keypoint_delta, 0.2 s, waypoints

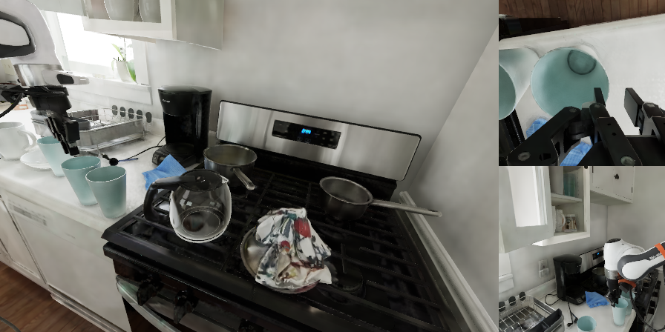R -483 270 541, 12 99 -4, -87 13 48, 28. Camera 423, 5 44 90, 99 -11 0

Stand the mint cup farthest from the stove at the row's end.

R461472529496501497496500497
